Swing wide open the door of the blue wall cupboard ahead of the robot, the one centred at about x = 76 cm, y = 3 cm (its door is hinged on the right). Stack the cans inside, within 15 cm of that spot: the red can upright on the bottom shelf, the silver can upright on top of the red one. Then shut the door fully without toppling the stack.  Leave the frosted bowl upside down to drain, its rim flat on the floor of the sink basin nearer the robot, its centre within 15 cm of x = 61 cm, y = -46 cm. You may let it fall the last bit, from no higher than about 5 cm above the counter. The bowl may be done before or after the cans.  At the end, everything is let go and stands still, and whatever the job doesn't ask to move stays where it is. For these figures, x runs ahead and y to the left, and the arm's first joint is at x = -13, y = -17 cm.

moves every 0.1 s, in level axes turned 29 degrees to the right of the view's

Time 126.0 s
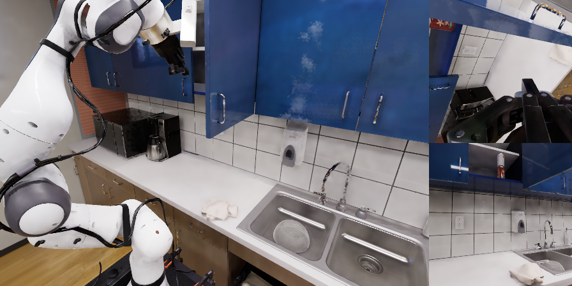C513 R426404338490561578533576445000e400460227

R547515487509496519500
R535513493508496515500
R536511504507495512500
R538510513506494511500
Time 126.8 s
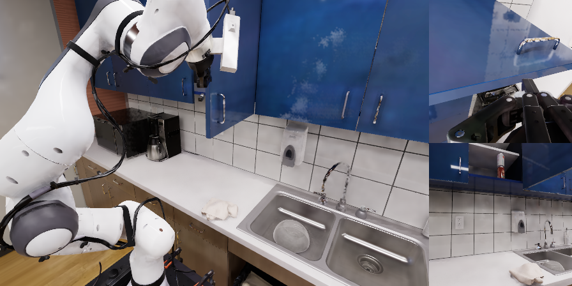C513 R446407341472551582520586454000e412461224

R522503541501494504500
R514501536501496503500
R509500530501498502500
R505499527
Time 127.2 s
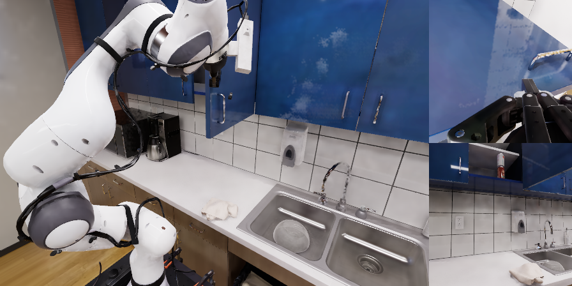C513 R448408350468551580521586454000e417457228

R504500525
R503500523
R504501521502499502500
R504501519502499502500
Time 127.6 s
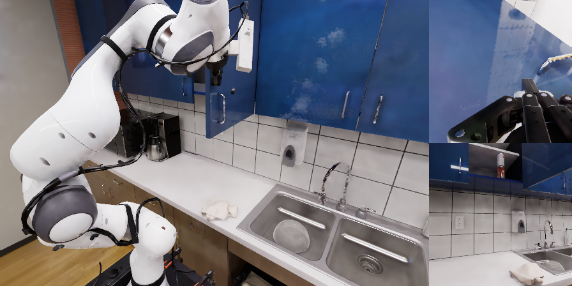C513 R447407354469551580521586454000e417456230

R504502518502499502500
R504502518502499502500
R504503518502499502500
R505503515502499503500
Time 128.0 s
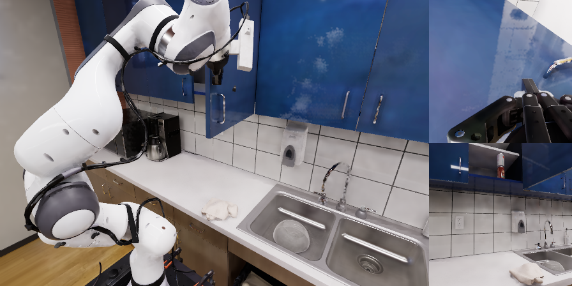C513 R446407357469550581521586454000e417455231

R506503513501499503500
R506504510501499503500
R506503509
R506503508
R507503508
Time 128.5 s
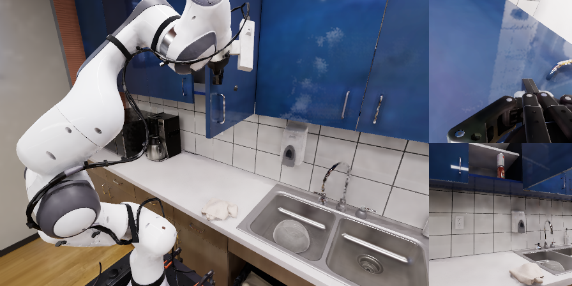C513 R446407358468550581521586454000e418454232

R507503507
R506504505
R503503502
hold
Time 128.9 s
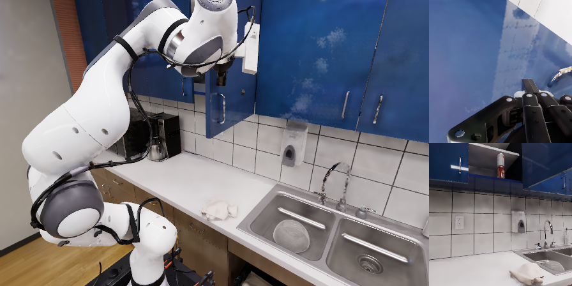C513 R447408360467549581519587455000e419454232

hold
R499500498
R499500498
R499500498
R499500498
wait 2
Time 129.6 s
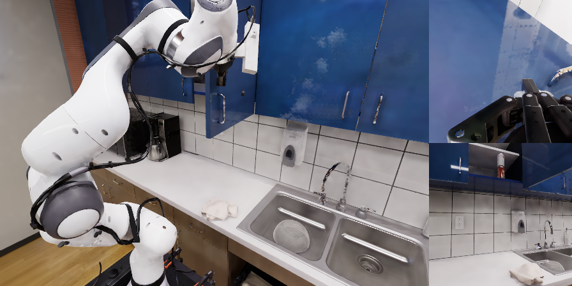C513 R447407360466549581519587455000e419454232

hold
hold
R484501502501501499500
R470501503501502500500
R457501503501503500500
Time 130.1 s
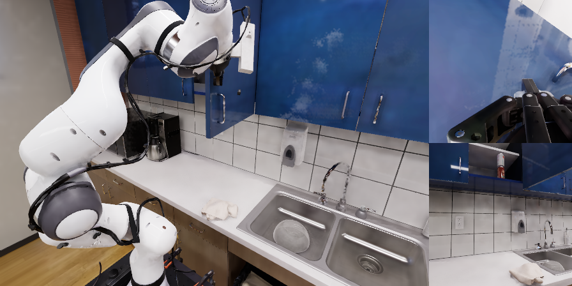C513 R443407361467548581521588457000e418455231

R464501501500504501500
R460502502500504502500
R459502503501504503500
R456502505501505504500
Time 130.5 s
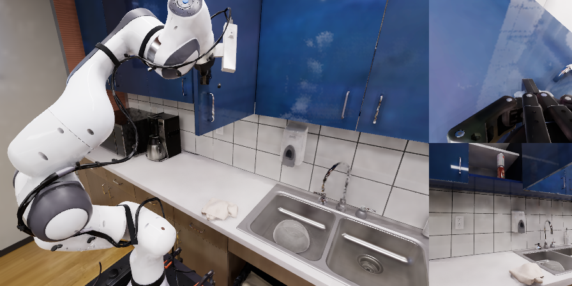C513 R431407362469547582521588458000e413457228

R465502504501504504500
R464501505501505504500
R463501507501505504500
R459500510501505504500e488507494
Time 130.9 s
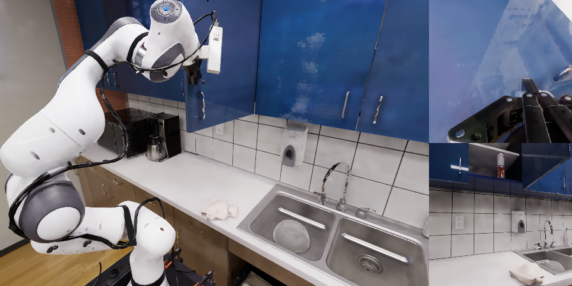C513 R419407364470545584519589459000e409459226

R466501508501505503500e491505495
R464501510501505503500
R463500512501505503500
R460499515501505503500
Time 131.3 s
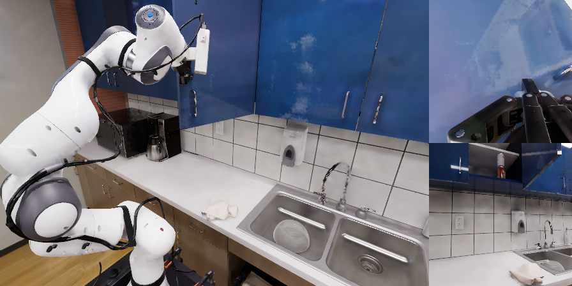C513 R408408368473543586517590460000e406460225

R467499512501504503500
R467499515501504503500
R467498518501505504500
R463498522501505504500
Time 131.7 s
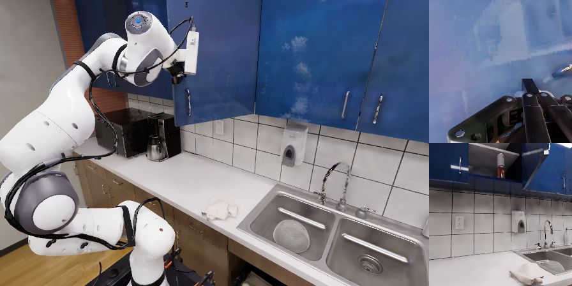C513 R398408372474542587516591461000e403460226

R470497519501505504500
R468497523501504503500
R468496526501504503500
R465495530501505503500
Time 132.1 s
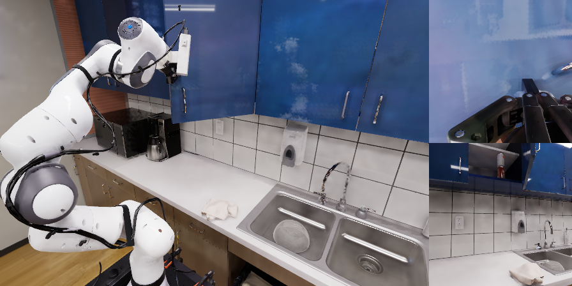C513 R388409377476540589514592462000e399460228

R471495526501504503500
R470495529501504503500e493487519
R469492531501504504500e493485522
R466491535501504504500
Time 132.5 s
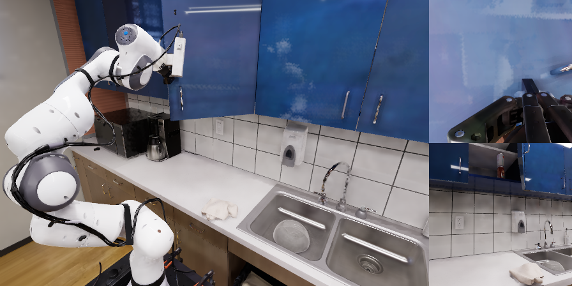C513 R378410386479538590512593464000e396457232

R473490529501503503500
R473490533501504502500
R473489536501504502500
R470489540502505502500
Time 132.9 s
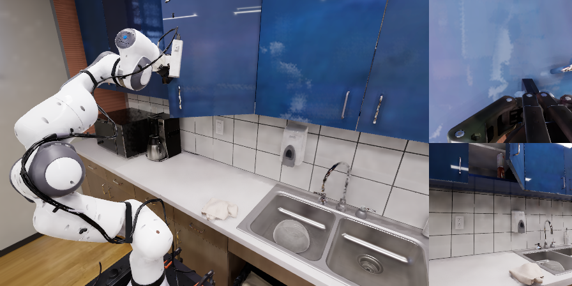C513 R371410393480537591511593465000e393455236

R475489534501504502500
R475489537501504502500
R475488539501504502500
R474487543502504502500
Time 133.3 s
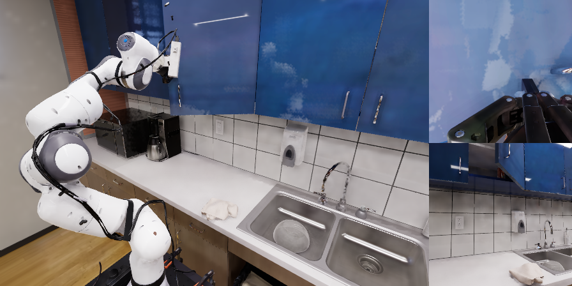C513 R363411404484535592509594466000e389451245

R478487536502503502500
R478487539502503503500
R478486541502503503500
R477486546502504503500
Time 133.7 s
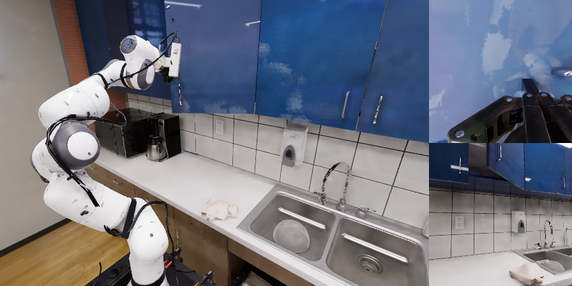C513 R358411414486533593508594467000e386449253

R480486539502503502500
R481486541502503503500
R482485543503503503500
R481485547503503503500e504488550
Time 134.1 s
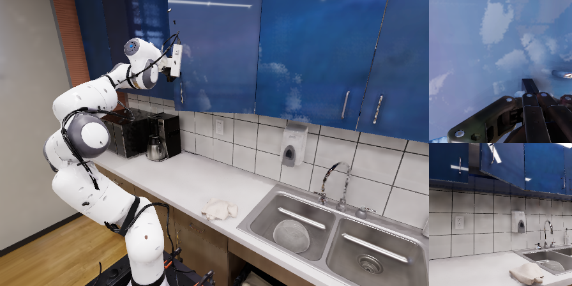C513 R353411425490532594507595469000e383446263

R484485539503502503500e506490543
R485484541503501503500
R486483543503501504500
R487483541503502504500
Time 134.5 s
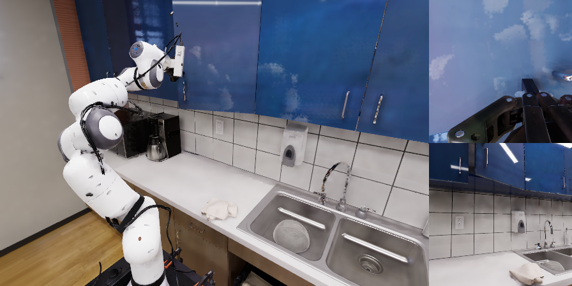C513 R350411435493530595507595470000e383445273

R488483541503502504500
R490482539503501504500
R491481539503501504500
R492480539503501504500
